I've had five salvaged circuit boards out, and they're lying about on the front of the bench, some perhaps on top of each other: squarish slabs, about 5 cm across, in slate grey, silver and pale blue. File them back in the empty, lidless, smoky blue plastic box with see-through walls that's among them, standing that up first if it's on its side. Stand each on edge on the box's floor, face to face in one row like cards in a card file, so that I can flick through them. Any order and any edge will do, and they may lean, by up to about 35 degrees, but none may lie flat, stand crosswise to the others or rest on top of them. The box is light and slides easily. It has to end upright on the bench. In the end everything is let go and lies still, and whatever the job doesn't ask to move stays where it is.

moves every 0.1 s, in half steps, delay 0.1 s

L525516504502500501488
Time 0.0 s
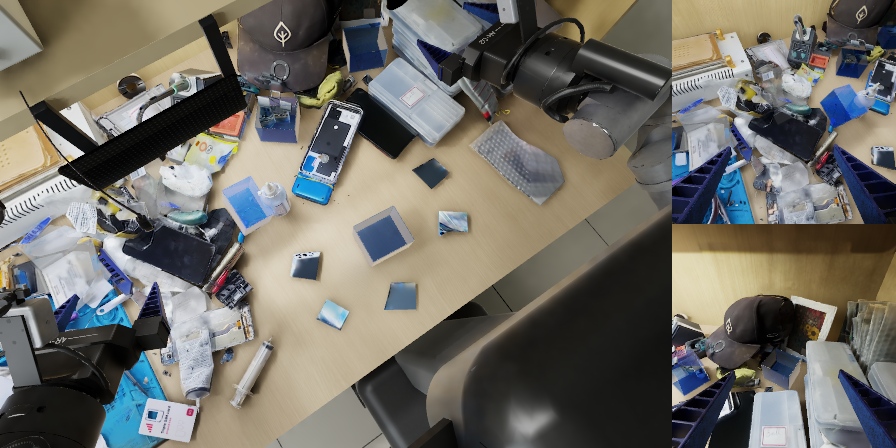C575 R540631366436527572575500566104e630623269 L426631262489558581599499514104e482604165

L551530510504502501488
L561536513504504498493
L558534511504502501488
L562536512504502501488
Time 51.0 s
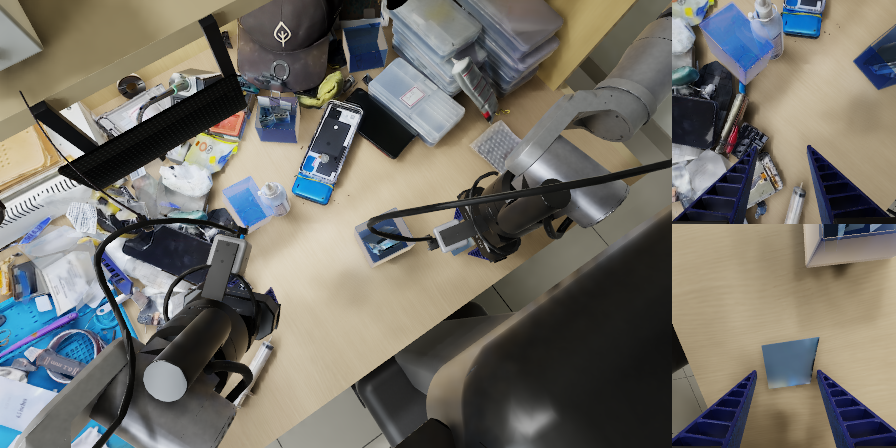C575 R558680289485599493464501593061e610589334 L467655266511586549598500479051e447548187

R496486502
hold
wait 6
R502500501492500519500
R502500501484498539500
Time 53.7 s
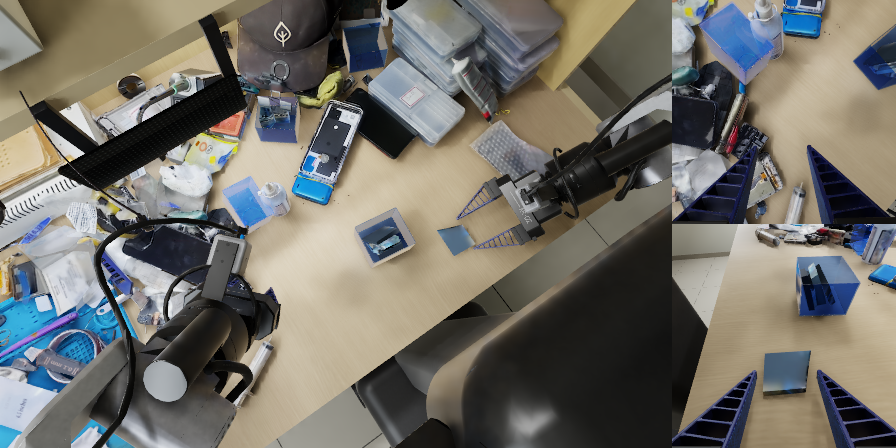C575 R558679290420547462458501591061e644582322 L467655266511586549598500479051e447548187

R501514498501502498500
R501510498
R500510500
R499514502
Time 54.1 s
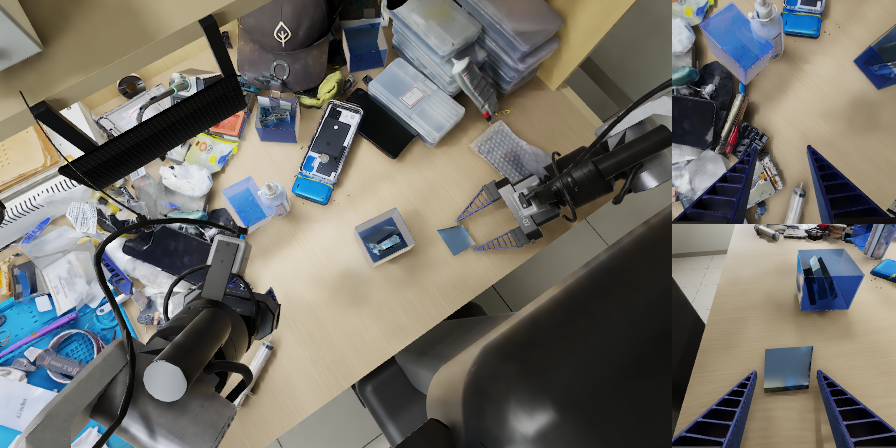C575 R558681290420548463458501591061e644584321 L467655266511586549598500479051e447548187

R502514501
R503510500
R501510498
R500500500
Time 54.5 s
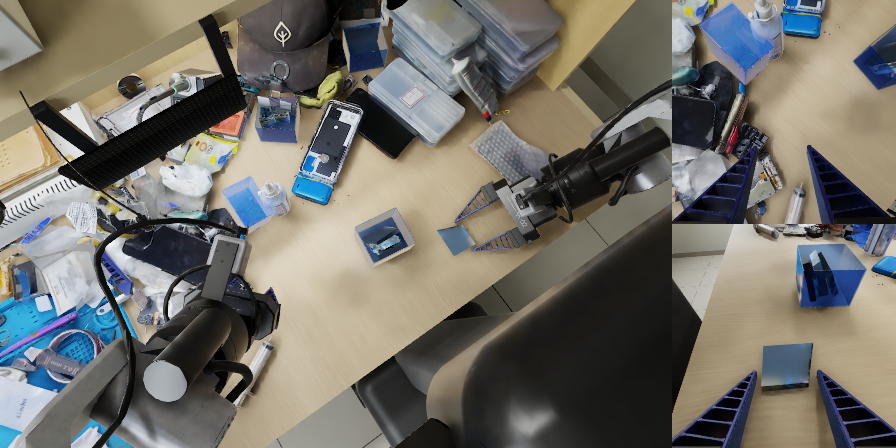C575 R558683290420547463458500591061e644585321 L467655266511586549598500479051e447548187

R500500500
hold
hold
R500502500499500502473
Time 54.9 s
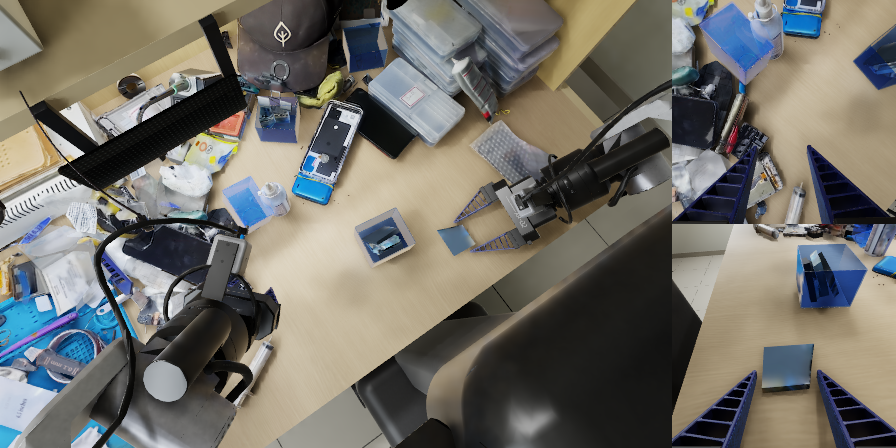C575 R558683289420547463458501591061e644586321 L467655266511586549598500479051e447548187

R500502500499500502473
R502502501500500500484
R502500501500500500487
R500500500500500500487
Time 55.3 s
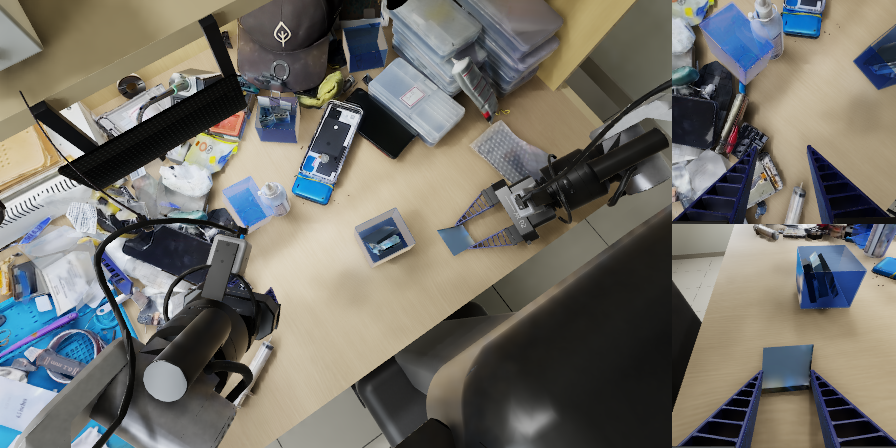C575 R558683289420547463458501591048e644584321 L467655266511586549598500479051e447548187

R500500500500500500487
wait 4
R485460506506504489490
R470420512510508478490
R437408518515512466490
R418426519518514455490
R410430523517516450490
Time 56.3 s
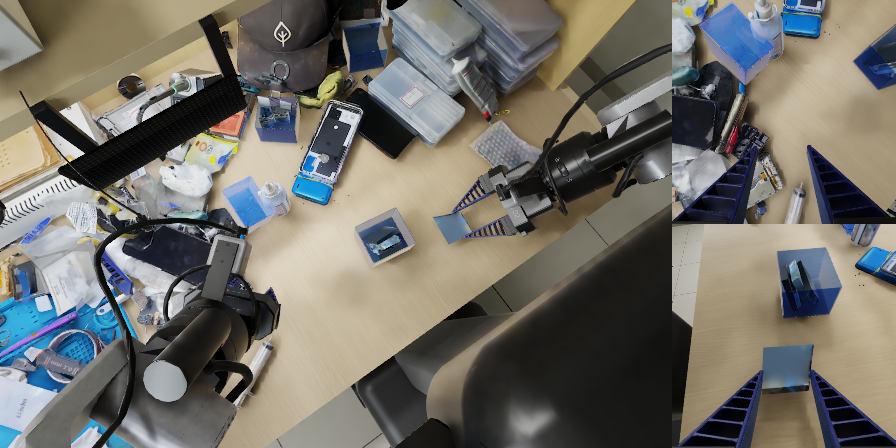C575 R552673294430567474466501594048e643575325 L467655266511586549598500479051e447548187

R408428526518516445490e360512575
R413434520517524447490e326524570
R422442514516532448490e302528552
R435456504509542456490e314528525
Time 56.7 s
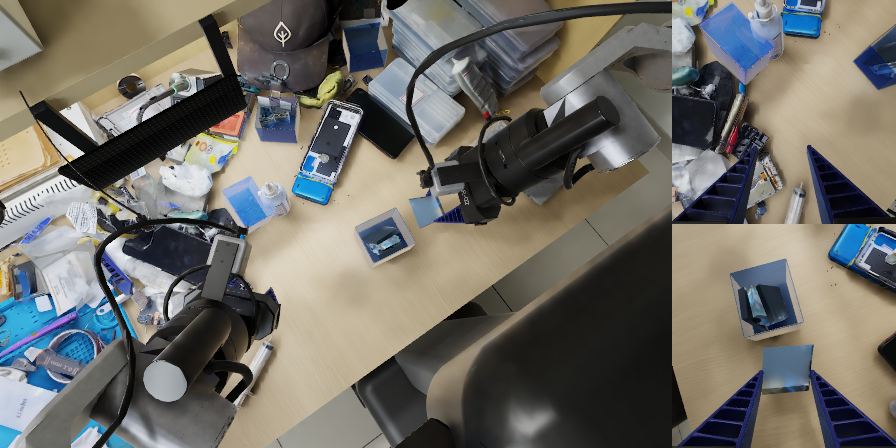C575 R539664299457590490483503599048e621578335 L467655266511586549598500479051e447548187

R443470501506548467490e344522500
R458486495501552473490
R463490491498552478490
R469494491493554479490
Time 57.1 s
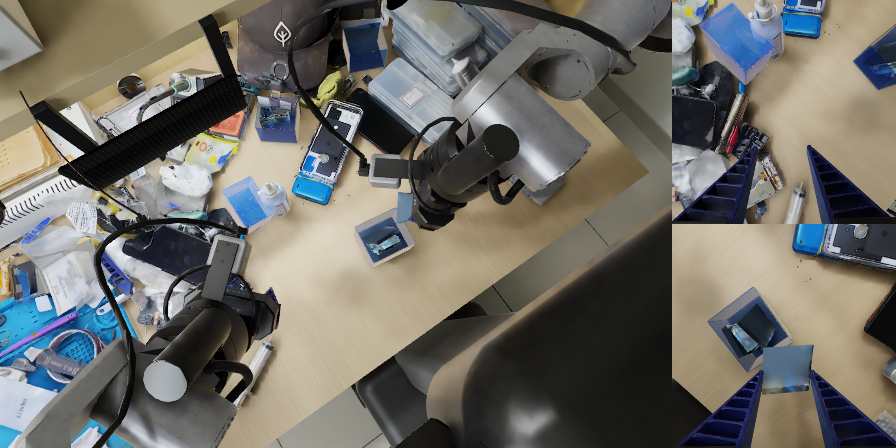C575 R530659298480598503520501598048e590583335 L467655266511586549598500479051e447548187

R470494489492556481490
R473496486491556482490
R474498484490556484490
R474500484487556484490e460492486
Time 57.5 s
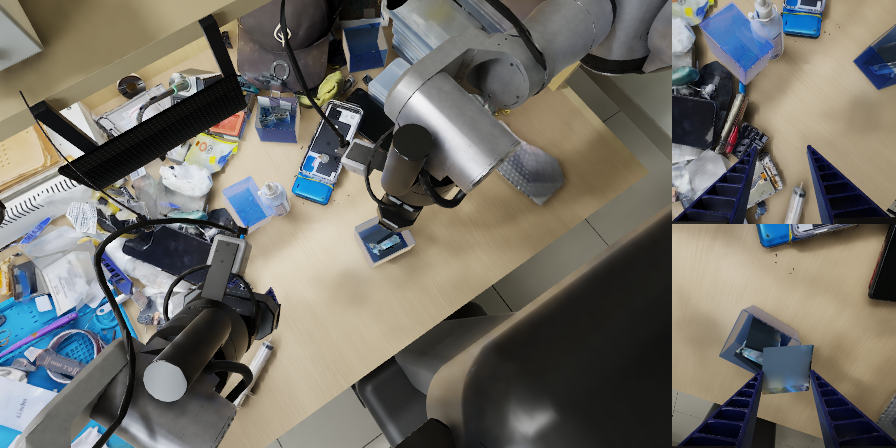C575 R525659295496600502557500582048e577585331 L467655266511586549598500479051e447548187

R474498484484556485490e468488489
R473498489484556487490
R474500484483558489490
R484500487489534494490
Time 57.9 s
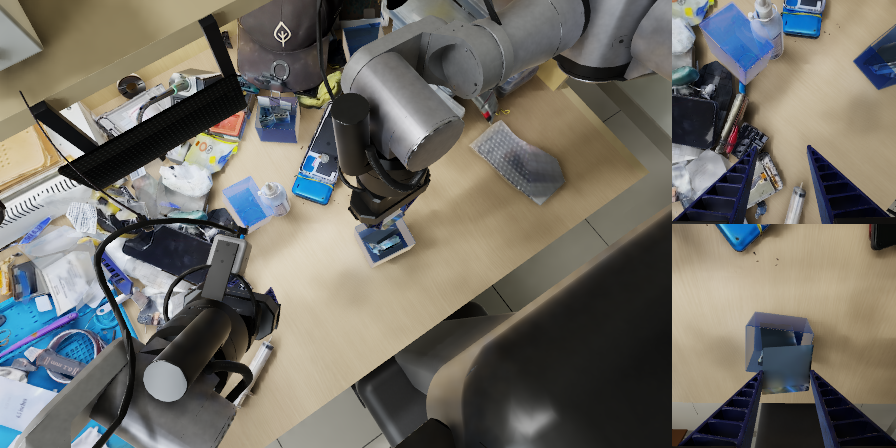C575 R520658292506599491586499552048e572585328 L467655266511586549598500479051e447548187

R492500494496510499490
R497498495
R497500497
R497500497
R497500497
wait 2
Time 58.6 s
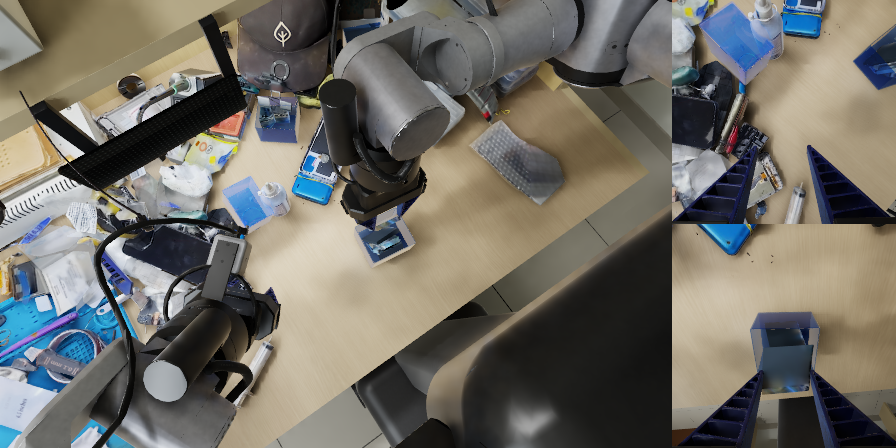C575 R519658291507599487590499543048e571586328 L467655266511586549598500479051e447548187

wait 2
R499518502
R499538504
R502548504
R502548504
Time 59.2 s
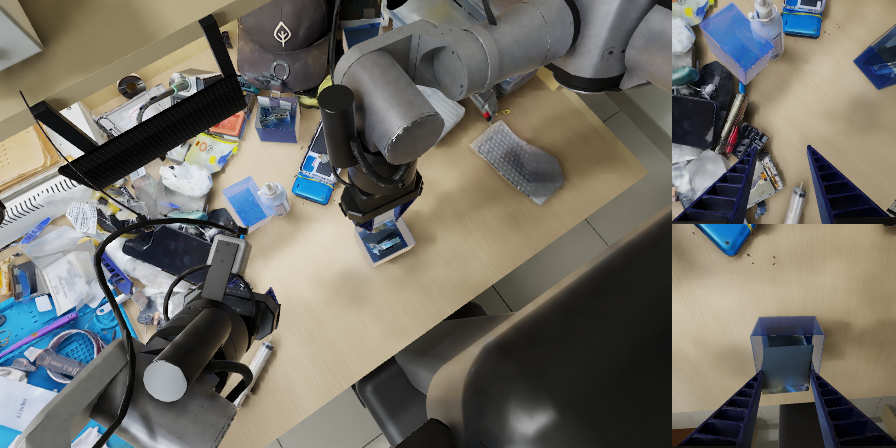C575 R518663291506599487590500543048e572588327 L467655266511586549598500479051e447548187

R501548506
R501550508
R504532498
R509514489
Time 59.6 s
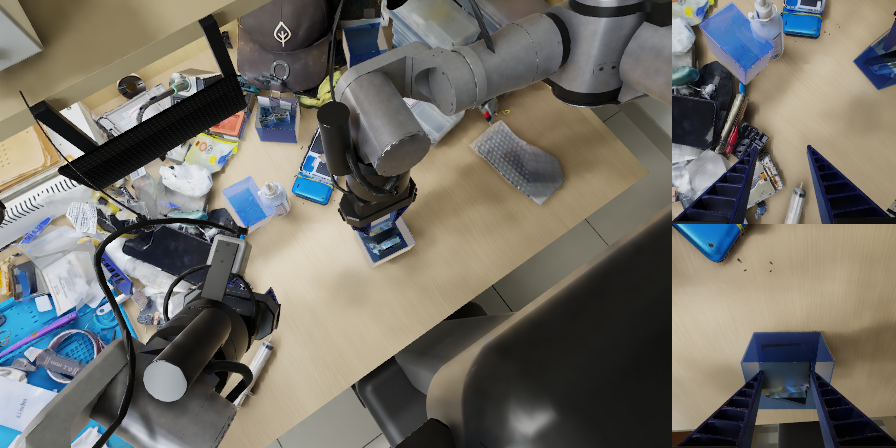C575 R518672292506599487590500543048e572591325 L467655266511586549598500479051e447548187

R506504487
R506504489
R504502495
R503502497
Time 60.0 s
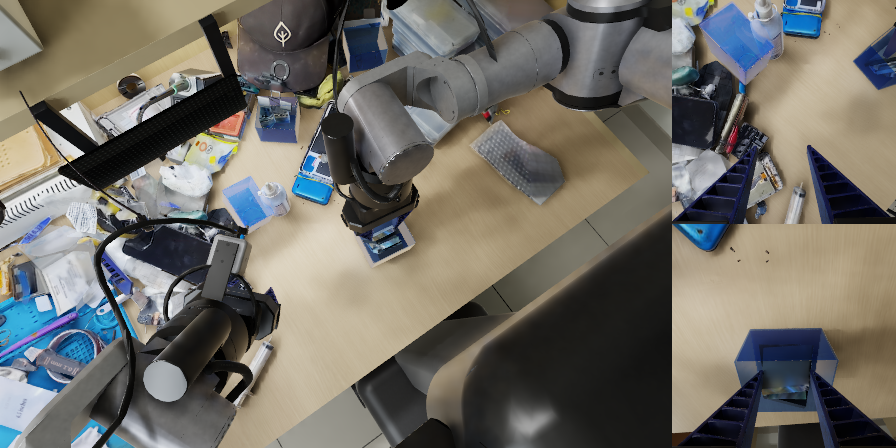C575 R519673290506599487590500543048e572593324 L467655266511586549598500479051e447548187

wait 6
R501500498
R503500497
R501500498500500500514
R500500500500500500505
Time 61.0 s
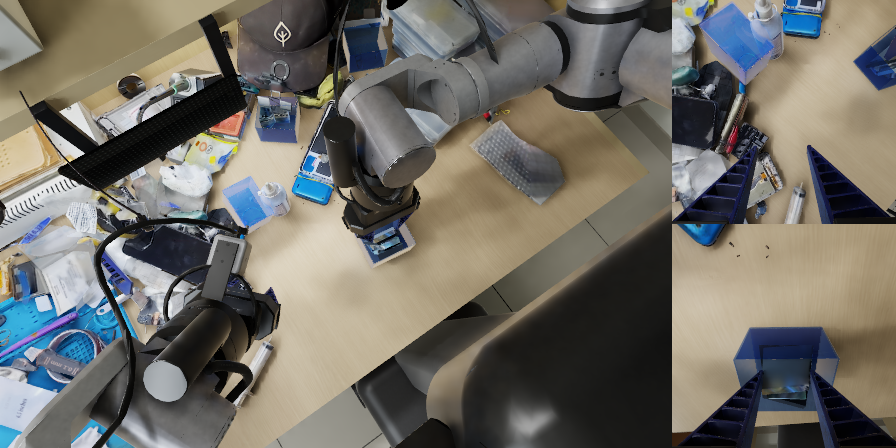C575 R519674289506599487590500543049e572593324 L467655266511586549598500479051e447548187

R500498500
R500496500
R500484500
R502474501
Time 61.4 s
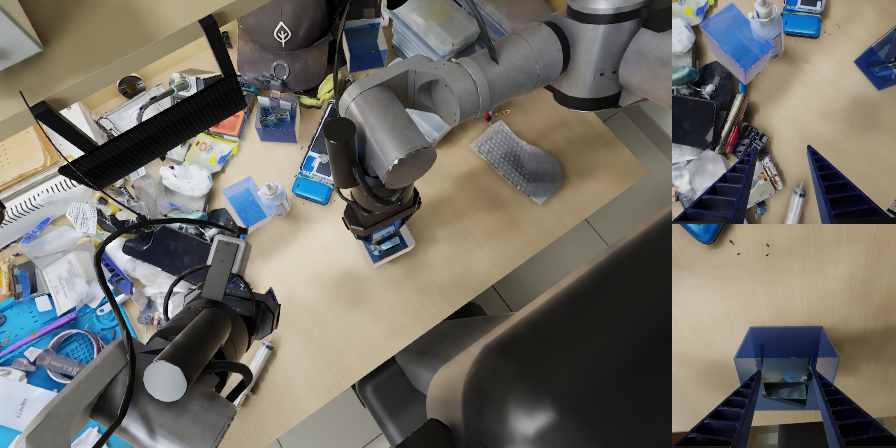C575 R520673289507599487590500543053e572592325 L467655266511586549598500479051e447548187

R497454503
R497442503
R496426502500500503519
R497416500502500501519
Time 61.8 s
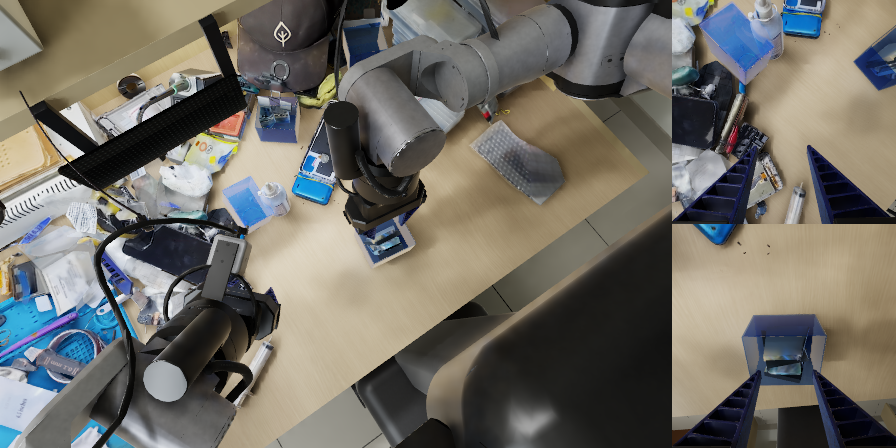C575 R520664289507599487590500543056e572589326 L467655266511586549598500479051e447548187

R496446502502500501511
R496482502e497478507
Re499488504
hold
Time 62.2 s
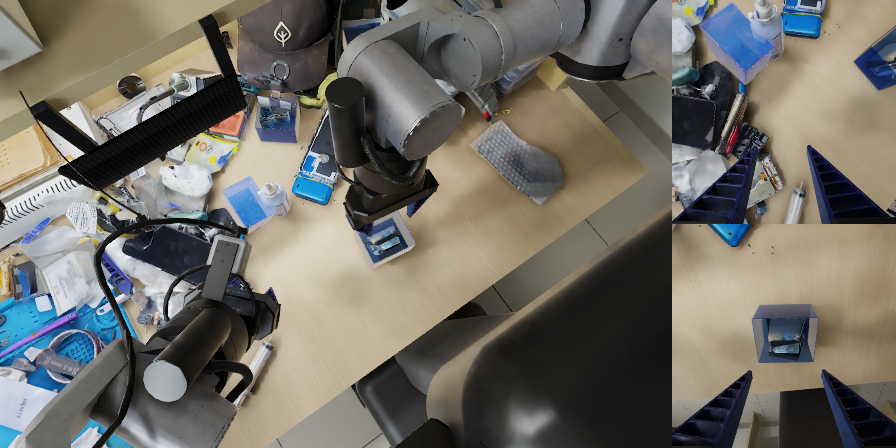C575 R520655289506599487591500542071e572584329 L467655266511586549598500479051e447548187

hold
hold
hold
hold
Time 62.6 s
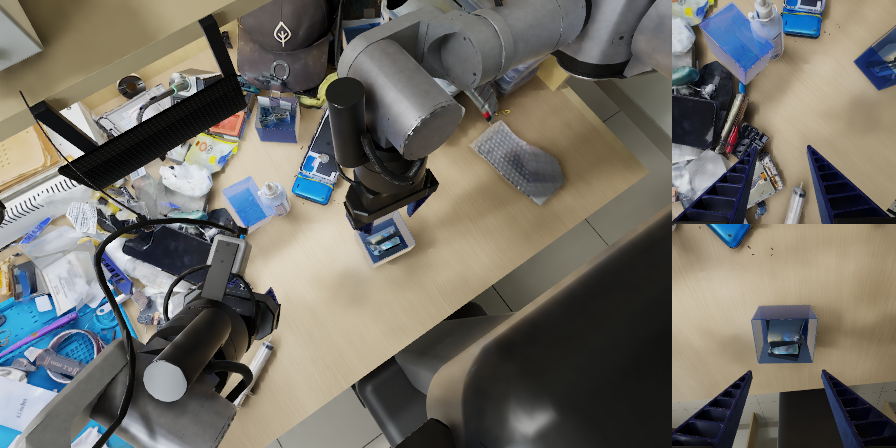C575 R520655289506599487591500542071e572584329 L467655266511586549598500479051e447548187

hold
hold
hold
hold
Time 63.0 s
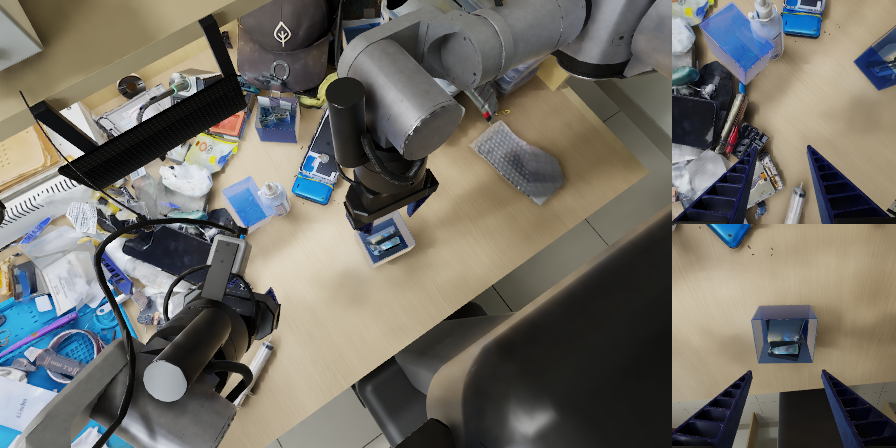C575 R520655289506599487591500542071e572584329 L467655266511586549598500479051e447548187

hold
hold
hold
hold
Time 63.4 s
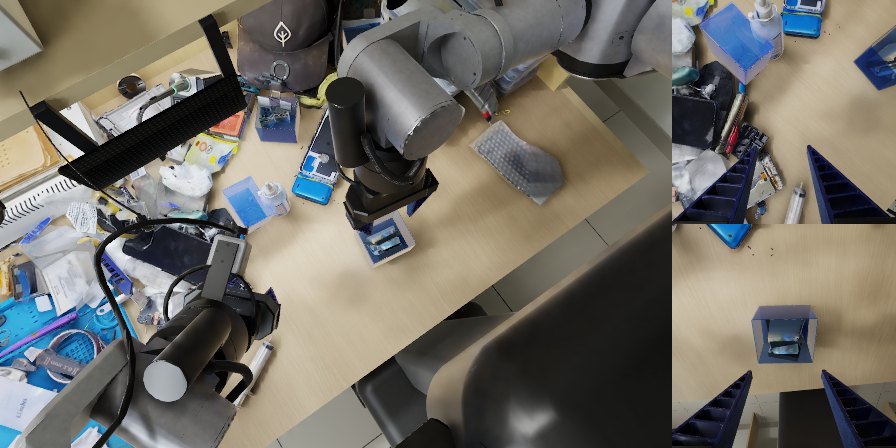C575 R520655289506599487591500542071e572584329 L467655266511586549598500479051e447548187

done
